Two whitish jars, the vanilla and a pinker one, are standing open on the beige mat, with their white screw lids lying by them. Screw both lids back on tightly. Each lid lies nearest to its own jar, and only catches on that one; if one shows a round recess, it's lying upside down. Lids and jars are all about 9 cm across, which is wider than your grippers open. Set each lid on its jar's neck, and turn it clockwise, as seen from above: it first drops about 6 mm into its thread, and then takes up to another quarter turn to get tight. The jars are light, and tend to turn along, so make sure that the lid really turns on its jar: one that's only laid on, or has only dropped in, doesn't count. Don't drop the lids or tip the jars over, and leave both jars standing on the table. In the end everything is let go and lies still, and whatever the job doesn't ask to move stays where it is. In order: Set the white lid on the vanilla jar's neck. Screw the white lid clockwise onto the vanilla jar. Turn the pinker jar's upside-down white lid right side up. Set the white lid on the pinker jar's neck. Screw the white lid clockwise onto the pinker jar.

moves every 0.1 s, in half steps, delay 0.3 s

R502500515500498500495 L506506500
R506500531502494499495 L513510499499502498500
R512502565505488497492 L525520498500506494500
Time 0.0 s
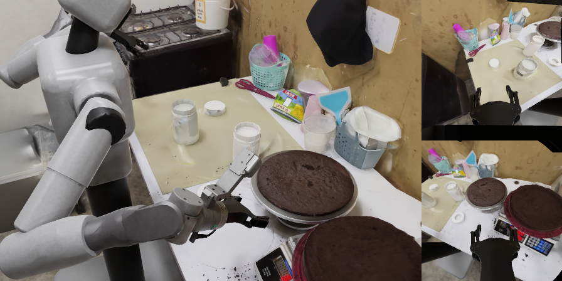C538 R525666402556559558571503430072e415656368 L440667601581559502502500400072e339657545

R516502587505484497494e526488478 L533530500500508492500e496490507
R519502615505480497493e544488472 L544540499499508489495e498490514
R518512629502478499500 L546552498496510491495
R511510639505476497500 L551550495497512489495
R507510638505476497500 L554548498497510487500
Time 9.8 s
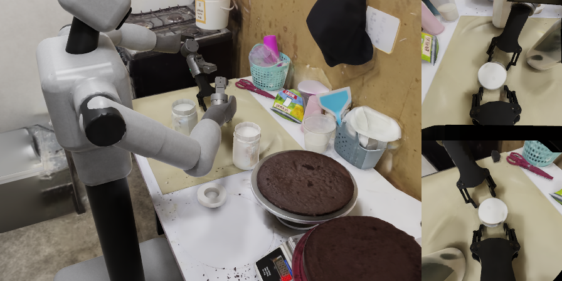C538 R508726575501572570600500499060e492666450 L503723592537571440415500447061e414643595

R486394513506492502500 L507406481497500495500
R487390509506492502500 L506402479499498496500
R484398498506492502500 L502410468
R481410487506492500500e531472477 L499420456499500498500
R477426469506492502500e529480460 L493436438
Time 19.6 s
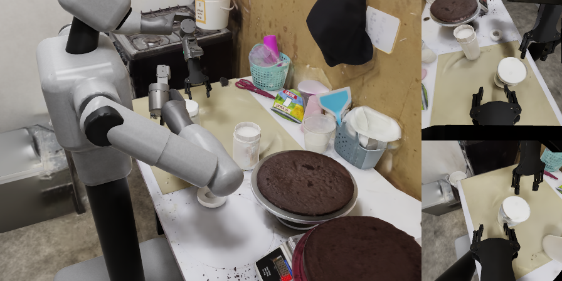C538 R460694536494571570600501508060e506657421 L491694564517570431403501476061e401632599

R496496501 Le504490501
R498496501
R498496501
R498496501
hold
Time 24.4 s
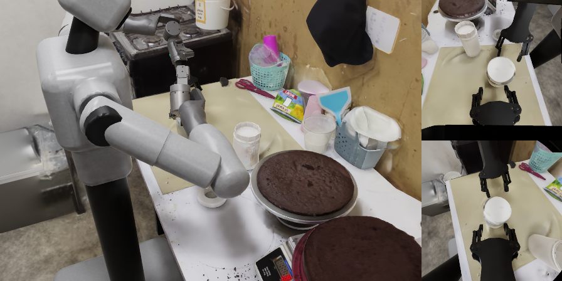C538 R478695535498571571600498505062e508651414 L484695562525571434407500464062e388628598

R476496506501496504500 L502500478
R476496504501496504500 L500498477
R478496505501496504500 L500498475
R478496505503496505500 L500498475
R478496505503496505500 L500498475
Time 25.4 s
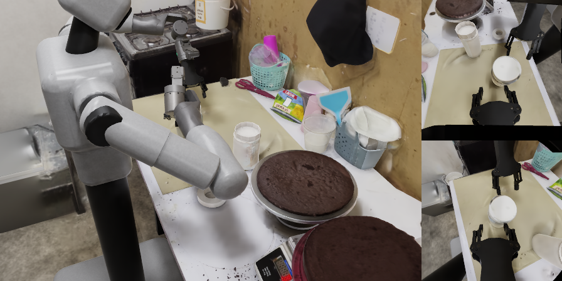C538 R474695535497571571600499506062e507652414 L487695563524571434406500467062e394630599

R484486492 L501494488498502499500
R489478487 L499492496
R503464480 L498476506
R513456474 L500462516501498498500
R525466459 L504450501504498499493
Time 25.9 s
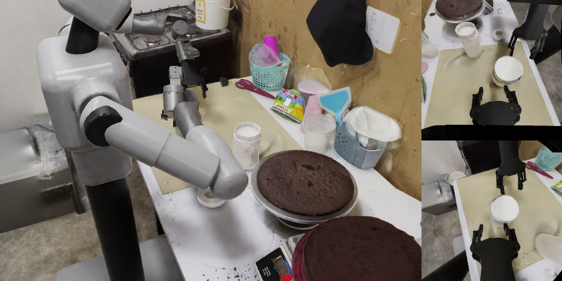C538 R471693533493571570600502508060e508651412 L487694562523571433405500468061e394629599

R532476448 L504446478506500502493
R547504432502502501494 L506454439510504501490
R554526421503502503494 L506466415514504502493
R559544408501504504495 L505478386515506504492
R560548406501504504500 L507486372517508505495
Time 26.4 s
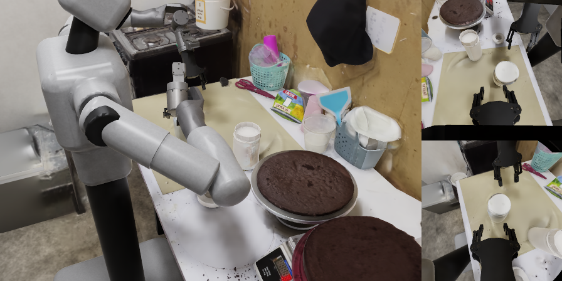C538 R477686522493569572600501509058e505644398 L488684559523574436406500467052e395628599

R560550406500504506500 L504498367516510502494
R562550407500506506500e434470421 L504508369516508502500
R558548406501504504500e435472431 L501522370515506504495
R552546404503504505500 L499530369514508504500
R541538399503502503500 L495536370511508505495
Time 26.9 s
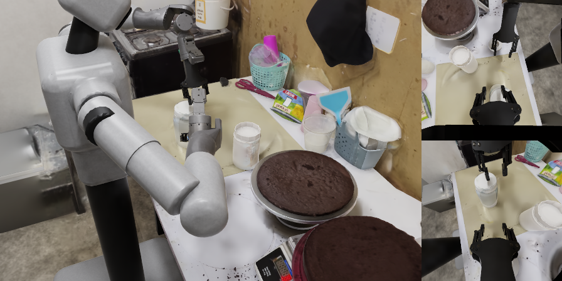C538 R492697500491567574600505508053e493634373 L490682529518583448405501470042e409629598

R529534392504500501500 L495540370511506505500
R511524387506498500500 L495542370511506505495
R500518382509498498500 L495540368511506505500
R494514383509498498500 L497542379511506505500
R492514382508496500500 L502550399518506503500
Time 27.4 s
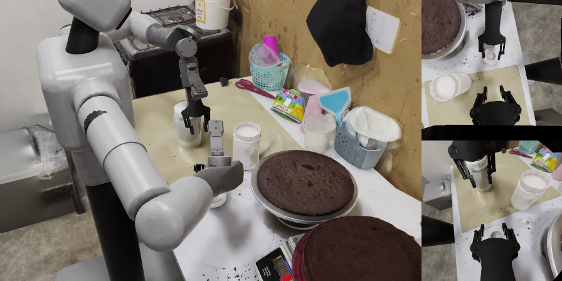C538 R500705475489562578599506510053e478624360 L491691497514590458404502473035e436634587

R494508389509498498500 L502560420518504503500e582474410
R497504394509500498500 L499566434515506504500
R496500412509498498500 L497566456514504504500
R500498428507500498500e497474503 L494564469512502503500e531502444
R502496453e503480503 L494548484509502504500e523488461
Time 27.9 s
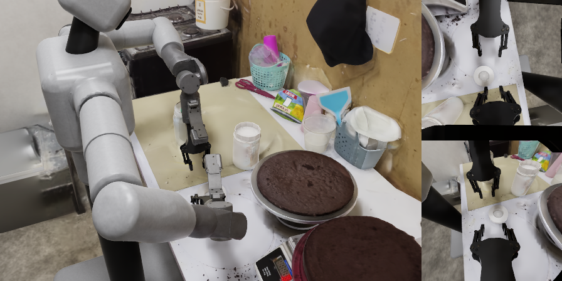C538 R498706447487553584599502514053e467613355 L491704471509594468403501477034e459633566

R498502467502500501500 L500530492508502502500
R500498485 L501514496
R500500494 L498506499e503492497
L498502501e502490501
hold
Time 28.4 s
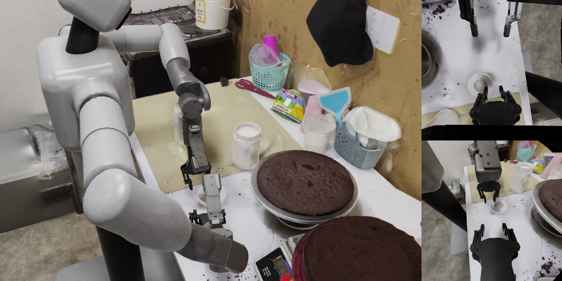C538 R498705436487550586599500514053e466609355 L491714466506596474402501479034e465633556

hold
hold
L503512503500500500505
L509522504500500500505
L511534507
L511542505e507480487
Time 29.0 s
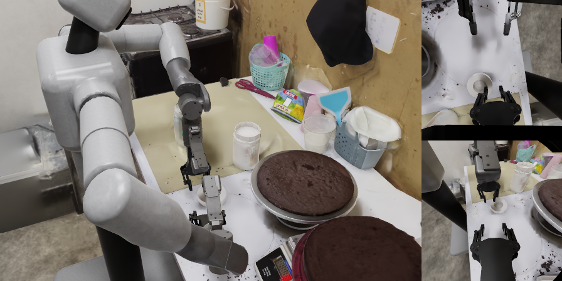C538 R498705436487549586599500514053e466609355 L491715466506597475402501479035e466632555

L505542503e508480486
L506536508
L501528504
L498520499
L490510497500500500494
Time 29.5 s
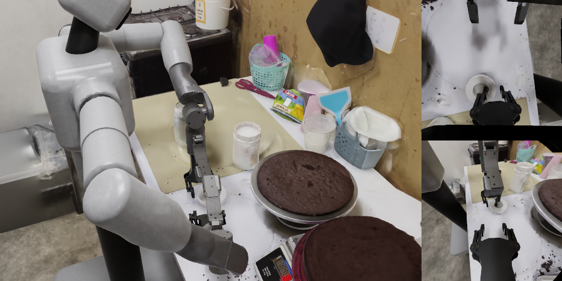C538 R498705436487549586599500514053e466608355 L493724467506597475402501479038e467630553

L483504495500500500494e502494499
L485500496499500502488e502490499
L496498499500502500488
L500498500500500500488
L500500500500500500488
